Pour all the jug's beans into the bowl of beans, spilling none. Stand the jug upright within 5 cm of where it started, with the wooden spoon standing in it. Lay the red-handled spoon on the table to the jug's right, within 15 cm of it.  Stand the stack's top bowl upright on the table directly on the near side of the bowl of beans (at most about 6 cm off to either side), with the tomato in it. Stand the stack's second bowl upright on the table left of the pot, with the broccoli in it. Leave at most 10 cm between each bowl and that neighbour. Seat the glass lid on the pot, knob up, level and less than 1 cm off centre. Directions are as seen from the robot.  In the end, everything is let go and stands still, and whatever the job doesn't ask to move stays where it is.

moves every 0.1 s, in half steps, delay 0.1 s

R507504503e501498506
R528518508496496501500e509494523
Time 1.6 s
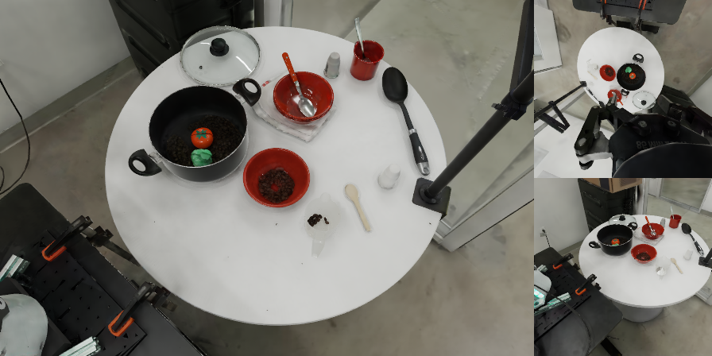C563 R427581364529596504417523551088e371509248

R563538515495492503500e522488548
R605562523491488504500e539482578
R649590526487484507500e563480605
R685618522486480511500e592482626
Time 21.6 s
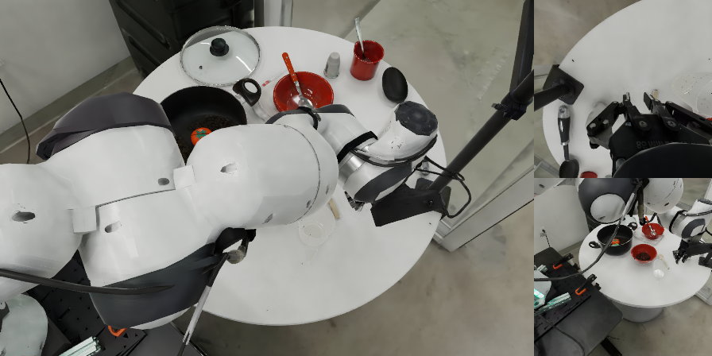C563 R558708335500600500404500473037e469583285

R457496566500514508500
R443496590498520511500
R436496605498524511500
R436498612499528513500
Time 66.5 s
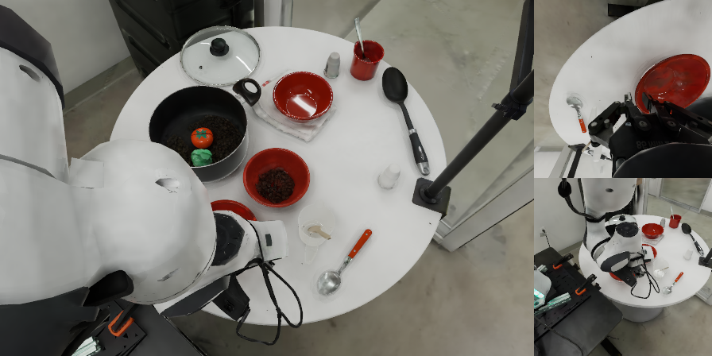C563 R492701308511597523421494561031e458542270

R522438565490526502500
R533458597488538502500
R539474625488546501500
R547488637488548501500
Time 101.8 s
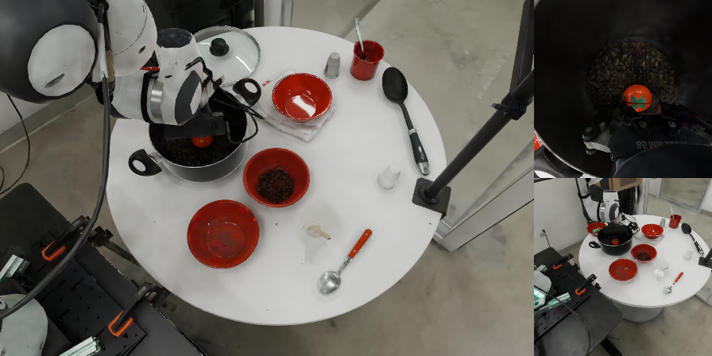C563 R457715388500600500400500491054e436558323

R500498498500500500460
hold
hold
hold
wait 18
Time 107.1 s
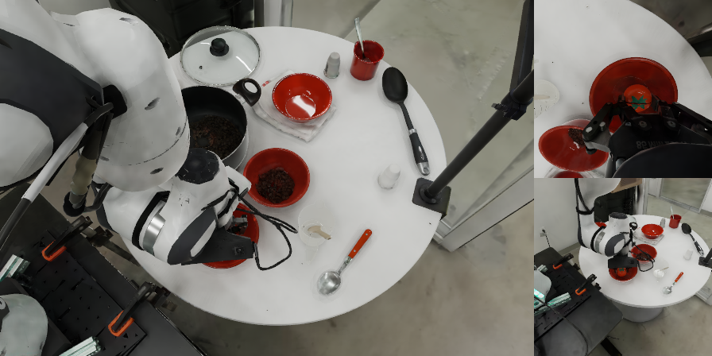C563 R473712317499600499400499491054e450545298

R513518512502500498514
R512518510502500498514
R510518508500500500514
R507516505500500500508
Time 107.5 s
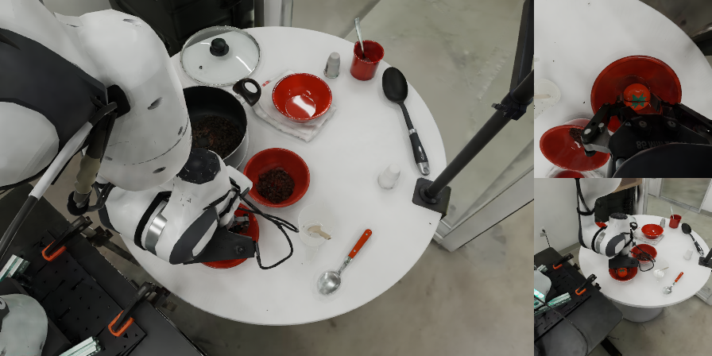C563 R474713319500600500400500491068e451546298

R505510503
R500504502
hold
R498496500
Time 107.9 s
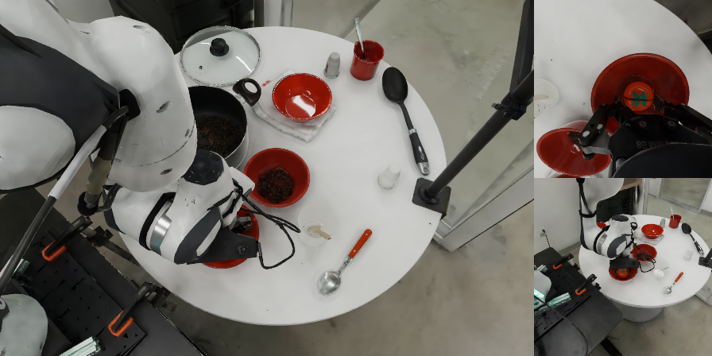C563 R475715319500600500400500491069e452548299

R498494500
R498494500
R498494500
R498494500
R498496500
R498496500
R498496500
R498496500
R498496500
R498496498
R498496498
R497496496
R498498498
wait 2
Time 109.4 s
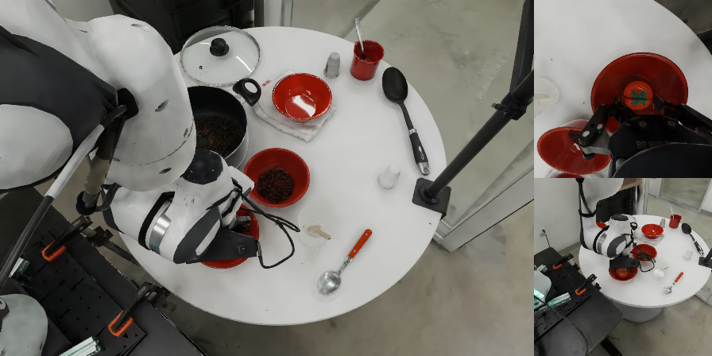C563 R475714319500600500400500491069e451546298

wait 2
R500474500
R500448500
R500406500
R500370498
R496354521500500500500
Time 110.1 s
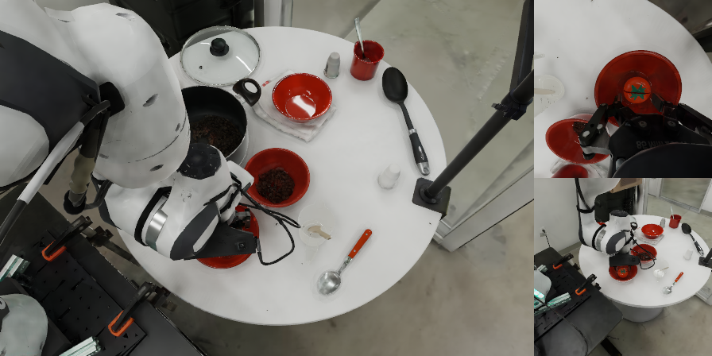C563 R475706321500600502400500492069e448540294

R494350540504500499500
R487382584510504500500
R481416621515508501500
R477454652516510501500
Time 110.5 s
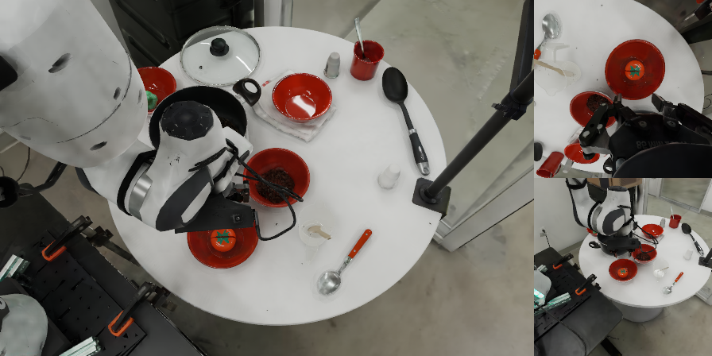C563 R474685335502600509400502495069e440527288

R477482672519512502500
R484498687521514502500
R491508698523516501500
R492514706525516501500
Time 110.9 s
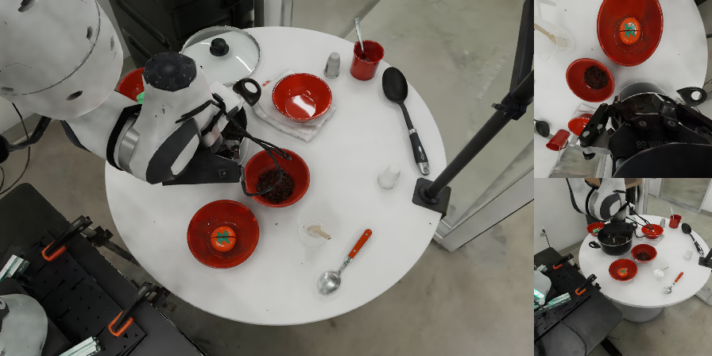C563 R470681357503598518400503501069e437527292

R493520708527518500500
R495522710527518500500
R495524710527518500500
R499524709526516499500
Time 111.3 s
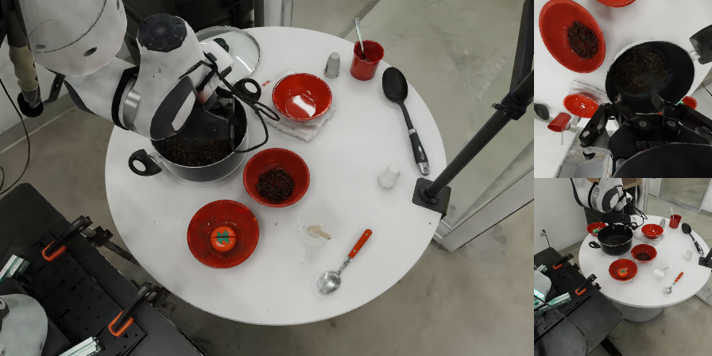C563 R467679390505595532401502510069e436535304

R501526708526516499500
R503526708526516499500
R503528710526518497500
R503532710524518497500
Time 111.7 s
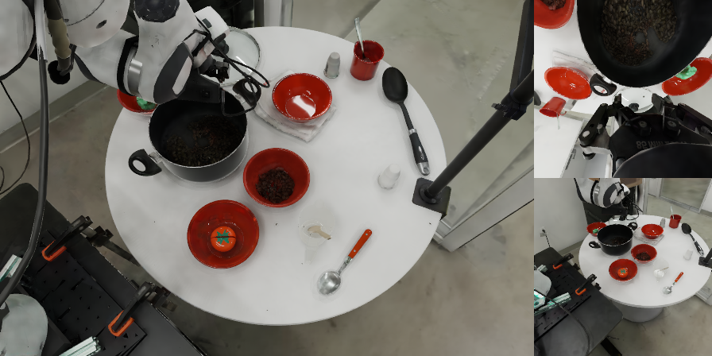C563 R465677419508590543402501518069e433545317

R502538710524516497500
R502556692520512496500
R505574671516510497500
R509596639509508496500
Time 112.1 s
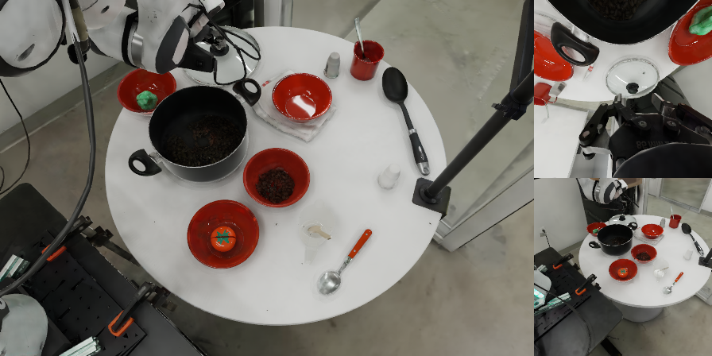C563 R463678442511585551403499523069e429557327

R509610621505504497500
R510602594
R509588574
R508564549
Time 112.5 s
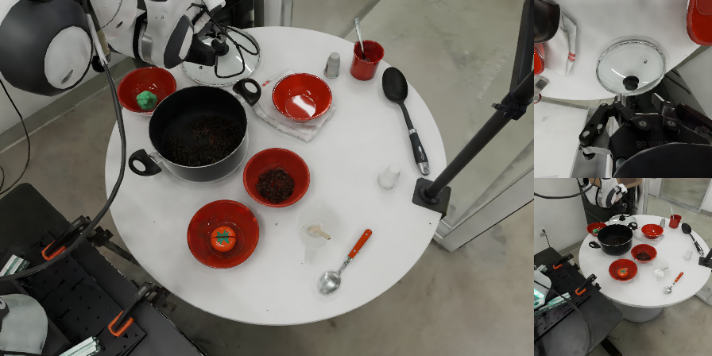C563 R463689455512584553403498525069e426573333

R507544531
R504532520
R501526512
R499526506
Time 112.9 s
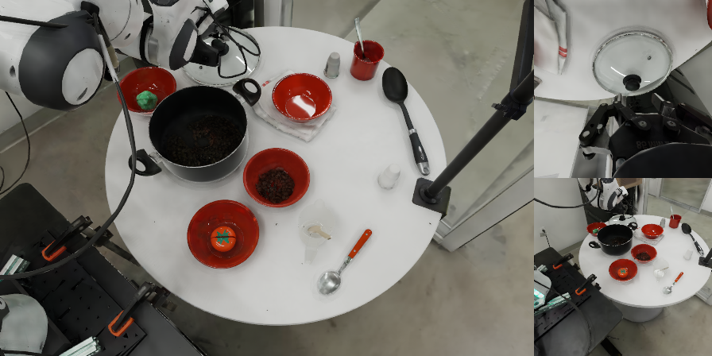C563 R464691459513583554403499525069e426580335

R497528505
R495526503
R497518505
R500510502
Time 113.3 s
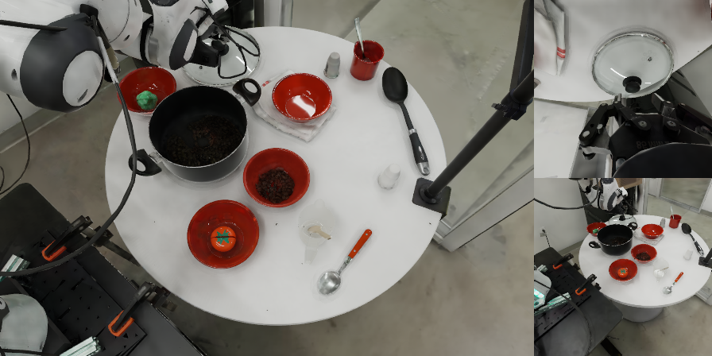C563 R463695459513584553403500525069e425582336

R504502501
R504498499
R504496497
R500496498
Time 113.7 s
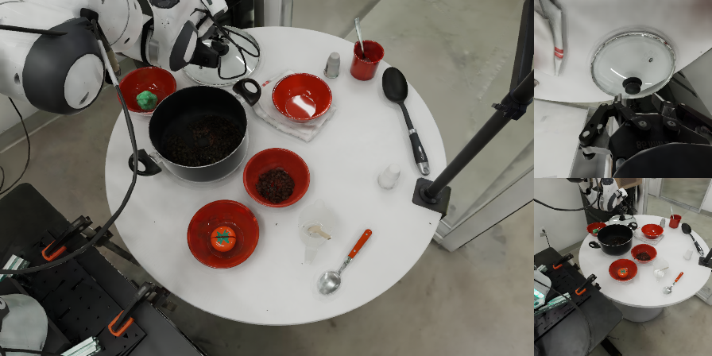C563 R464695460514584553403500525069e424584336

R499498496
R499498496
R499498496
R499498496
R499498496
R499498496
R501514506
R503530516
R508546529
R511558543
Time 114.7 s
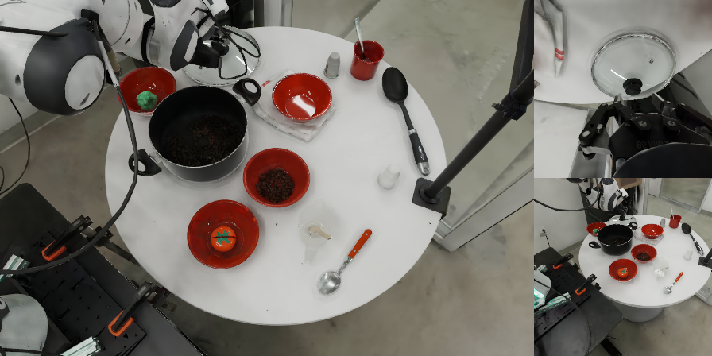C563 R464697459513585551403500525069e424587336

R510558545
R508554545
R507544542505500497500
R506534538505498497500
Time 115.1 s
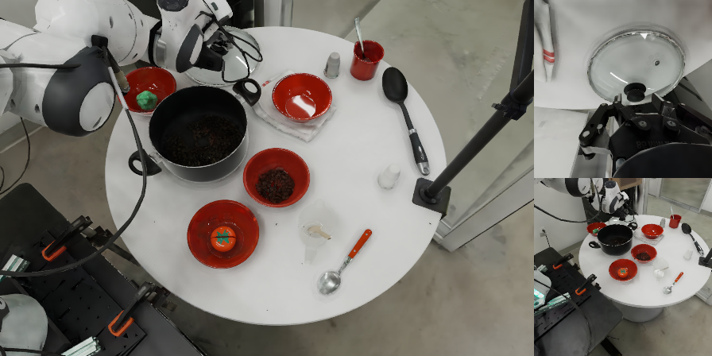C563 R465704463513586550403499526069e423598336

R505522532507498496500
R503512524507498496500
R502506518505498497500
R501504512
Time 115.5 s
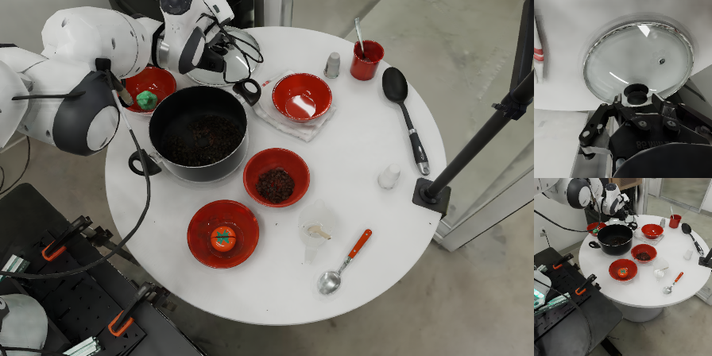C563 R466707465513585551404499526069e421606335

R498502511
R498502511
R498504509
R499502506
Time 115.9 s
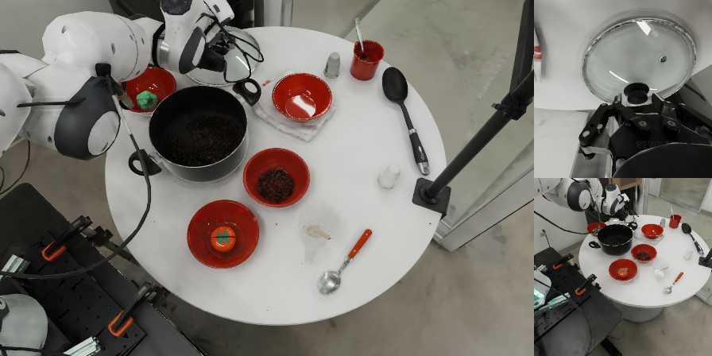C563 R466707466514585552403500526069e420609334

R500502502
hold
hold
hold
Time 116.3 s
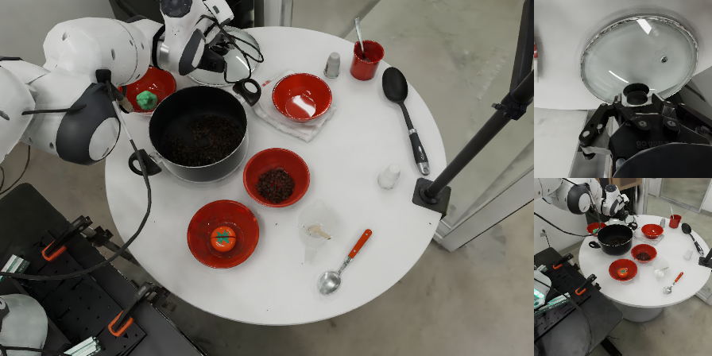C563 R466707467514584552403500525069e420611334

hold
hold
R500498500500500500460
R500498498500500500460
R500498498500500500460
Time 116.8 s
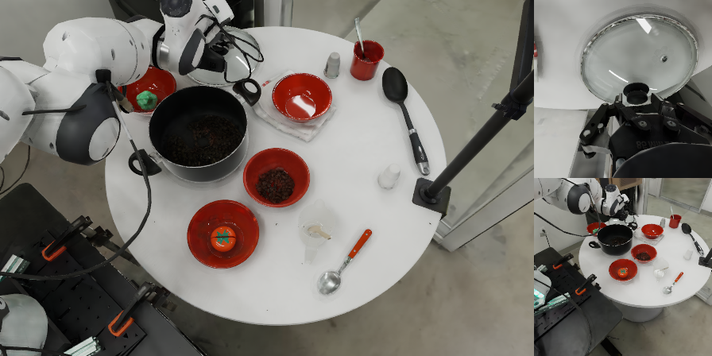C563 R466707467514584552403500525056e420611334

R500498498500500500460
R500498498500500500460
R500498498500500500460
R500498498500500500460
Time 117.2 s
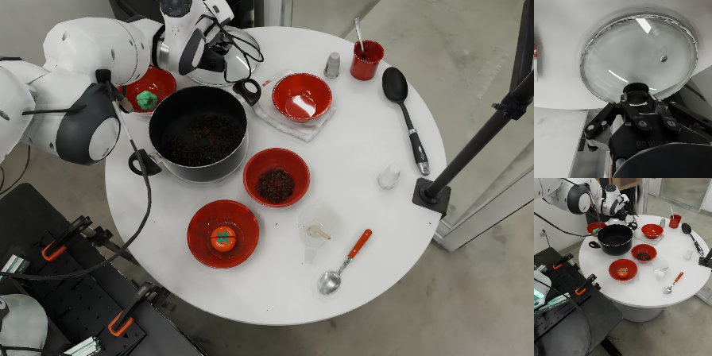C563 R466707467514584552403500525045e420611334

R500498498500500500460
hold
hold
hold
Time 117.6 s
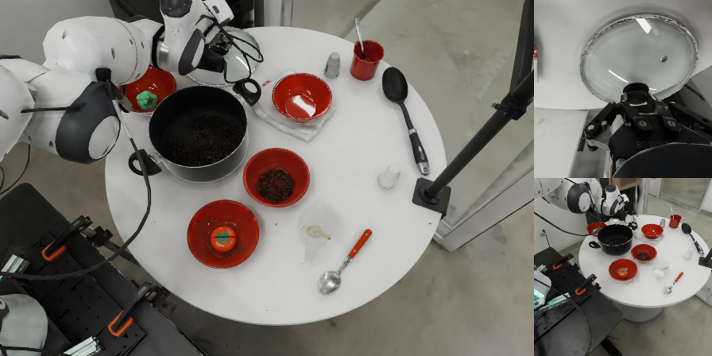C563 R466707467514584552403500525045e420610334

hold
hold
hold
hold
